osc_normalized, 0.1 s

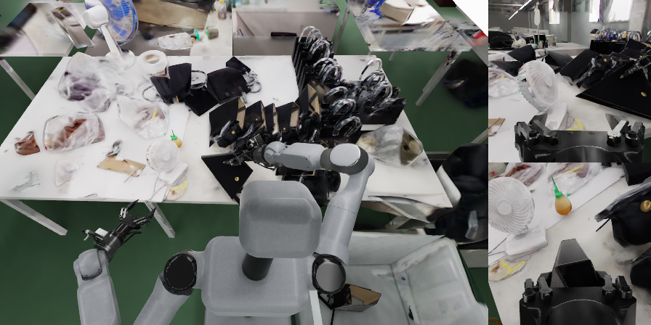R 579 113 123, 29 72 -63, 77 -56 -29, 62. L 298 444 185, 89 -36 -27, -37 -93 1, 88. Camera -164 34 1199, 56 0 -83, 2 -100 1

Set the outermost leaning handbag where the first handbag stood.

[0.000, 0.000, 0.000, 0.002, -0.004, 0.000, -1.00, 0.000, 0.000, 0.000, 0.000, 0.000, 0.000, -1.00]
